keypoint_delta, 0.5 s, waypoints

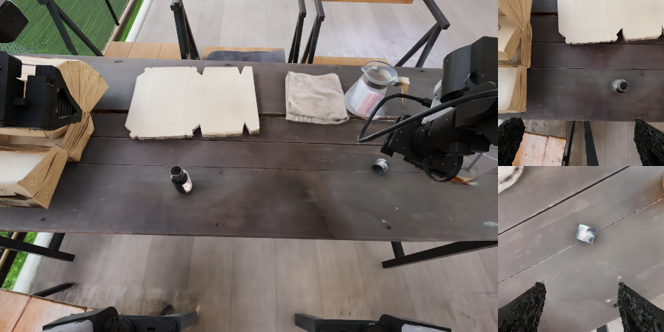R 313 389 249, 19 92 34, 87 1 -49, 62. L -266 231 207, 0 89 45, 100 1 -2, 94. Camera 537, 2 87 49, 100 -2 0

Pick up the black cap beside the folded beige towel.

R505581544548498499510496465
